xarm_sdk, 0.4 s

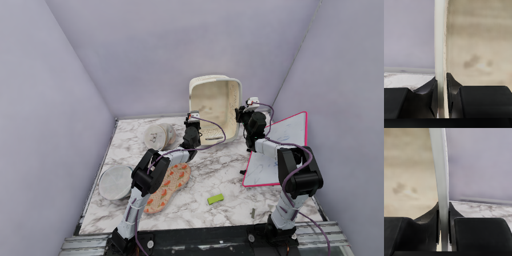R 564 -254 225, 99 13 8, 13 -99 -2, 11. L 565 5 190, 98 4 19, 4 -100 4, 12. Camera -66 15 822, 65 -1 -76, -5 -100 -3
right.set_servo_cartesian([563.9, -253.7, 225.1, -10.9, -85.4, -161.8])
right.set_gripper_position(100)
left.set_servo_cartesian([565.1, 5.3, 189.9, 11.4, -78.6, 170.8])
left.set_gripper_position(111)

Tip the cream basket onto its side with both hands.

right.set_servo_cartesian([578.4, -256.6, 177.2, -2.1, -73.1, -170.0])
right.set_gripper_position(0)
left.set_servo_cartesian([584.5, 2.6, 151.0, 1.7, -66.6, 179.9])
left.set_gripper_position(0)
